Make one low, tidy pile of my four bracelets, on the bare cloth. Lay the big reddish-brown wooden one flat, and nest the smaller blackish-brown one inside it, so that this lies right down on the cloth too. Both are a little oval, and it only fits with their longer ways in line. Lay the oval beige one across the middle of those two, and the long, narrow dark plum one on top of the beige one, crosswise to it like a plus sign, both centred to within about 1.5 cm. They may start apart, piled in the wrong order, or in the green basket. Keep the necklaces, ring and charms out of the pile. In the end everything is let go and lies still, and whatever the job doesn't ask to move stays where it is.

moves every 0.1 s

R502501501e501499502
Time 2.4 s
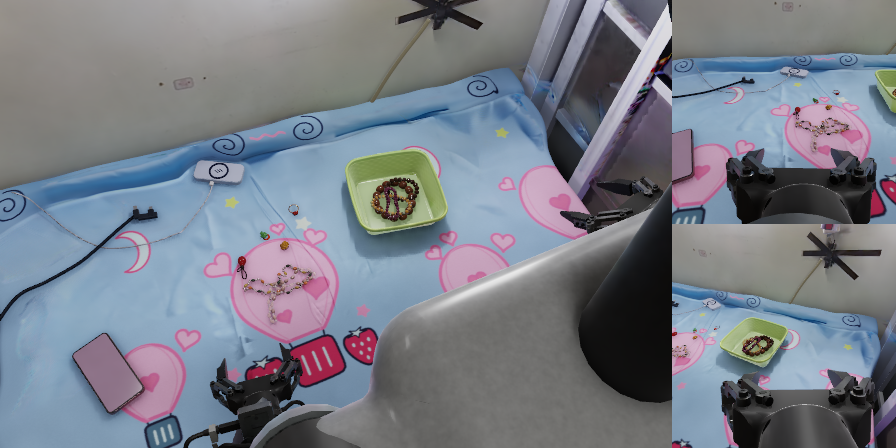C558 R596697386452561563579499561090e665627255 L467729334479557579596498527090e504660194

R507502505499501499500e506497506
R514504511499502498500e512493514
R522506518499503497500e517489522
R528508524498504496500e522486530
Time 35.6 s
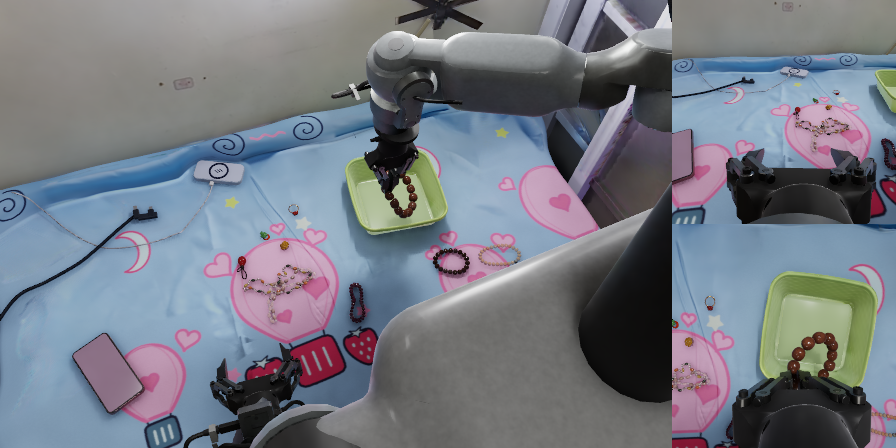C558 R524730409500600499590501543010e607632387 L467729334479557579596498527090e504660194

R516488449501463500492e513422516
R521497450501462499492
R524501455503461498492
R524510455503462497492
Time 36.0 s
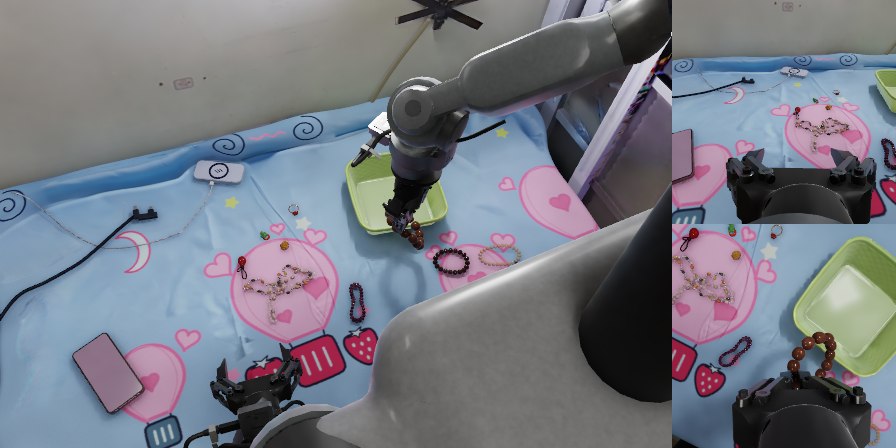C558 R530731388499600500556501583009e606606391 L467729334479557579596498527090e504660194

R518518452501462498492e473468501
R515523453500465499493e475485501
R514522457500467499493
R510516469500477499493
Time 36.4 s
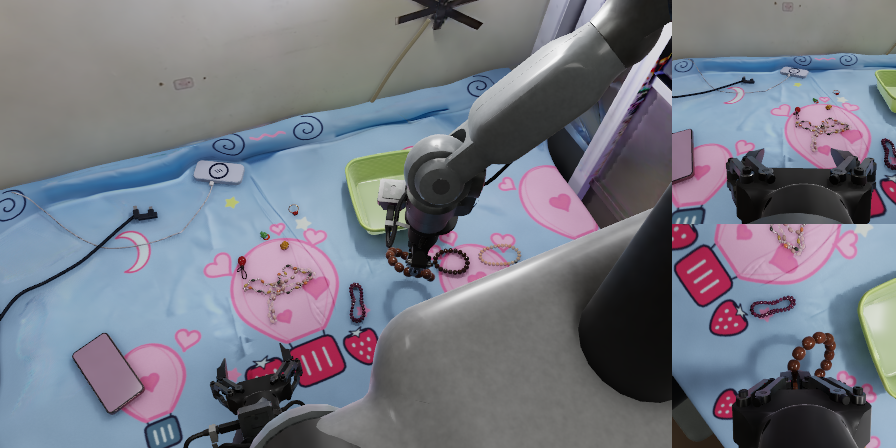C558 R535739371500600501512499599009e598600392 L467729334479557579596498527090e504660194

R507511477499486499493e477490499
R503505490500494500493e481487499
hold
R499499503
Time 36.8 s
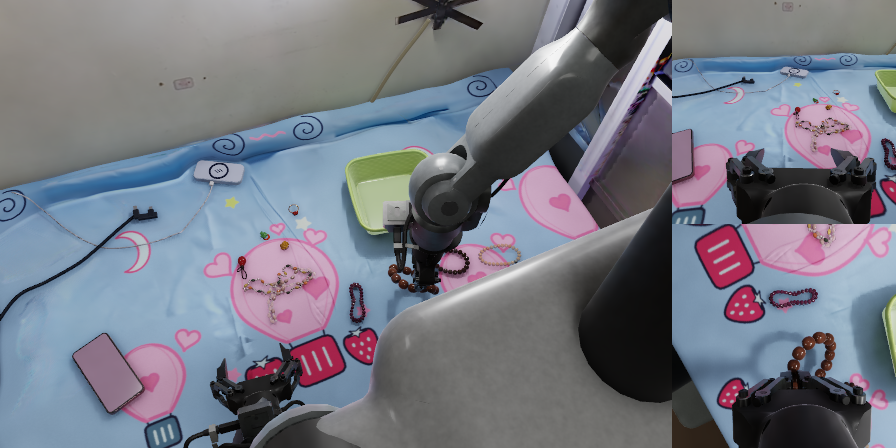C558 R536741367500600500503500600009e593598392 L467729334479557579596498527090e504660194

R499499501
hold
hold
hold
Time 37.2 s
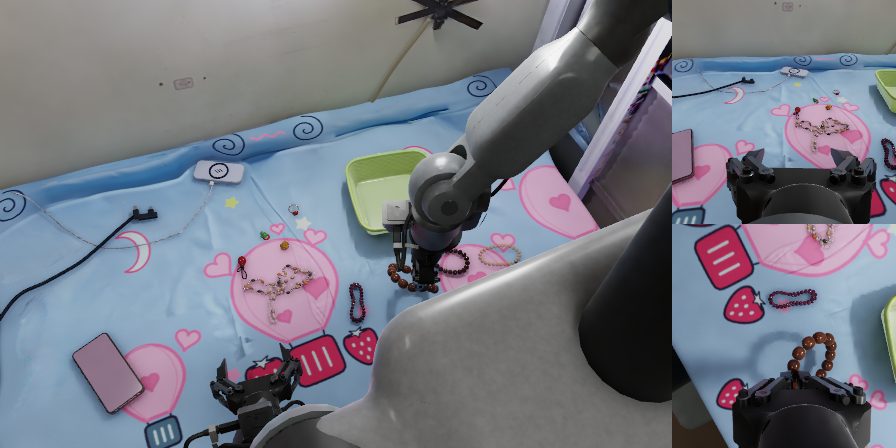C558 R536741367500600500503500600009e592598392 L467729334479557579596498527090e504660194

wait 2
R497510500
R494520500
R496526496e470507498
R499527491e467505497
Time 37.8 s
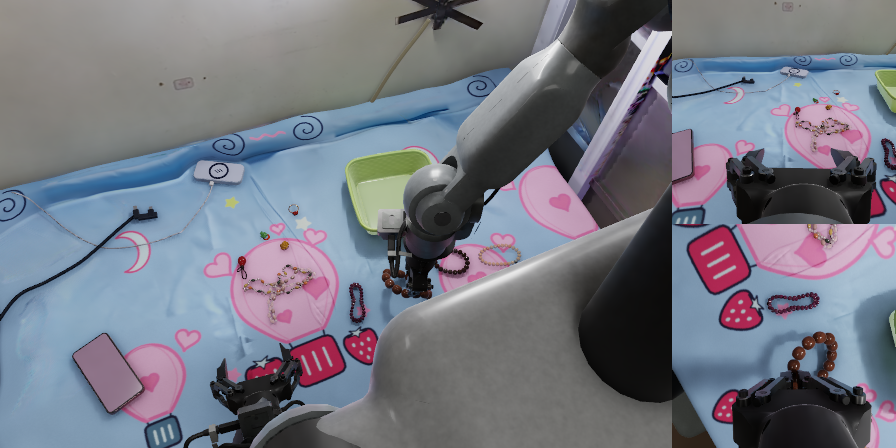C558 R534748367499600500504500600009e587601391 L467729334479557579596498527090e504660194

R503525492
R502524492
R501523493e484514498
R501521494e485513497
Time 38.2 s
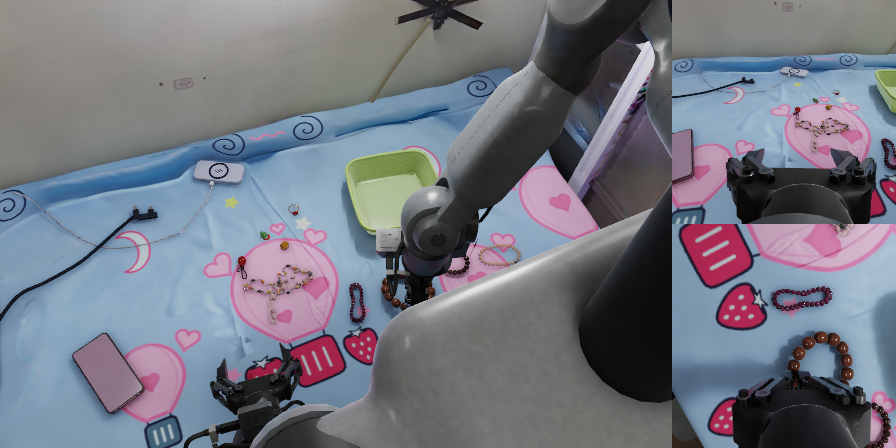C558 R534757364500600501503499600009e580605391 L467729334479557579596498527090e504660194

R501513496
R501506497
R500501499500500500519
R500500500500500500519
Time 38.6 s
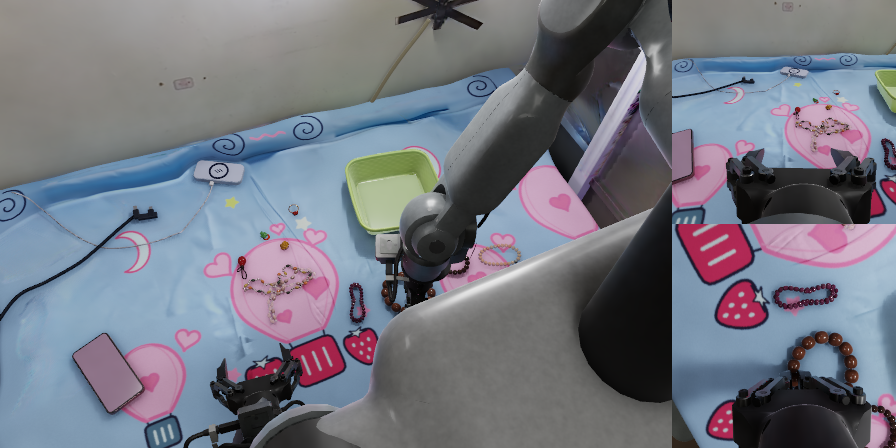C558 R534759364500600501503499600016e578607390 L467729334479557579596498527090e504660194

R500500499500500500516
R500500499499500500505
hold
hold
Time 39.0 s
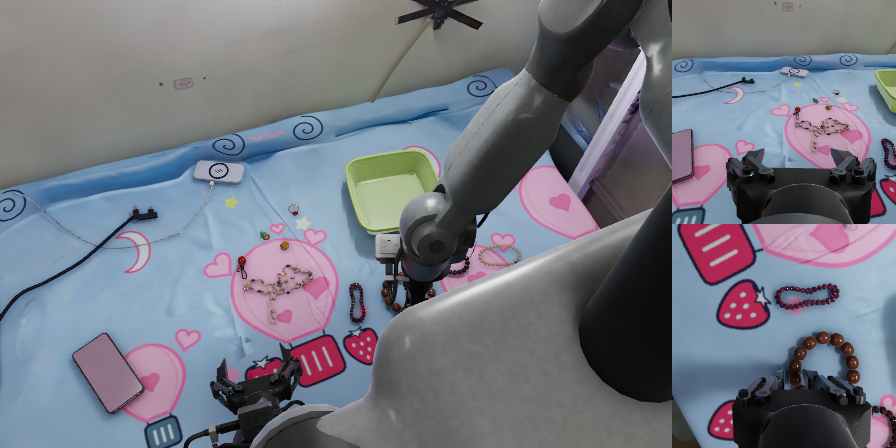C558 R534759363500600500503500600026e578607390 L467729334479557579596498527090e504660194

hold
hold
R503489503
R506478506
R526478523
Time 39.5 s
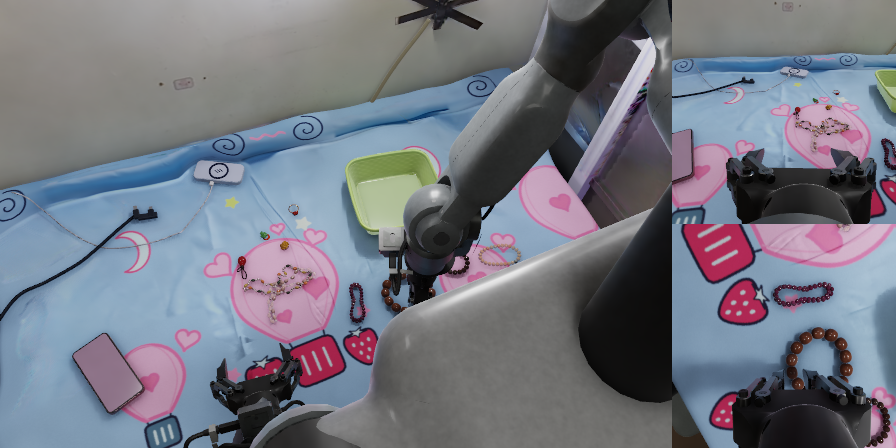C558 R537754365500600500502500600026e581602391 L467729334479557579596498527090e504660194

R545484538
R556492546501503499500e532470500
R552496543501503500500e524474498
R538498533
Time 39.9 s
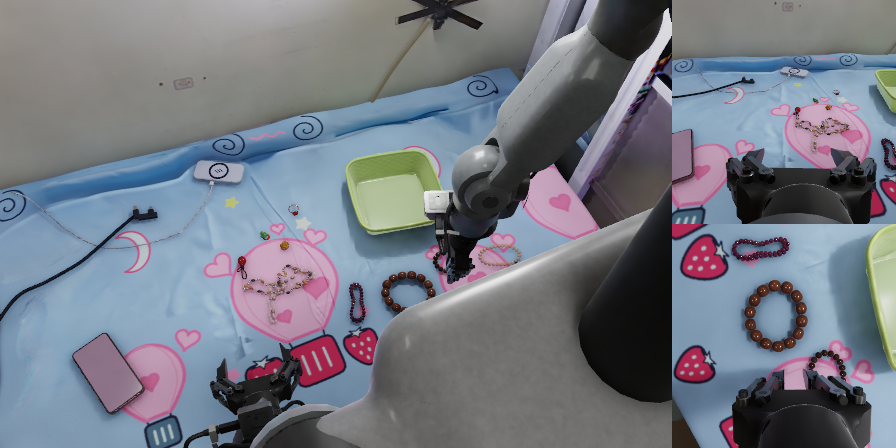C558 R555752380500600500503500600026e592593391 L467729334479557579596498527090e504660194

R526498523
R509499509
R503499504e498497499
hold
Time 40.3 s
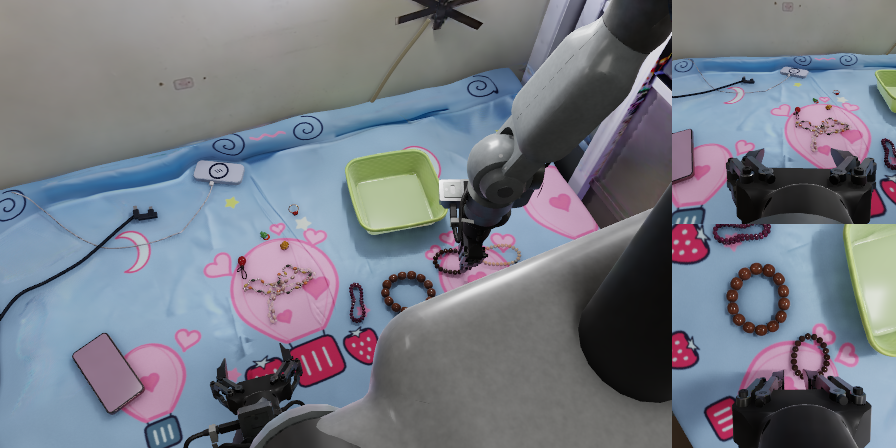C558 R560752384500600500504500600026e595591391 L467729334479557579596498527090e504660194

hold
hold
hold
R496505501
R494510501
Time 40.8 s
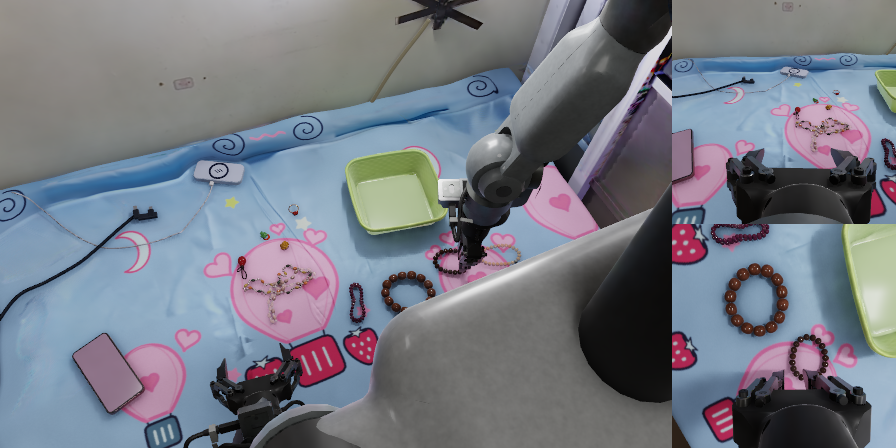C558 R559752385500600501504499600026e594591391 L467729334479557579596498527090e504660194

R493517501
R493521500500501500500
R496517499e486514501
R498512498e489508500
